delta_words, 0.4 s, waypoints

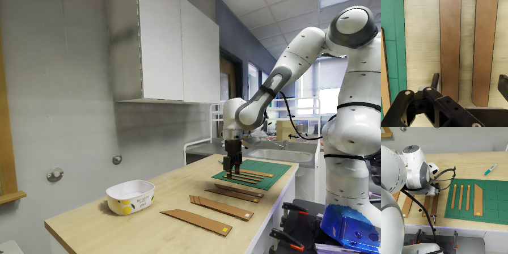R 184 287 820, -1 100 0, -61 -1 -79, 75. Camera 362, 0 7 100, 100 4 0

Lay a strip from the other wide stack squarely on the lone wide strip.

R left 86 down 17 near 137 cw 1 close 1
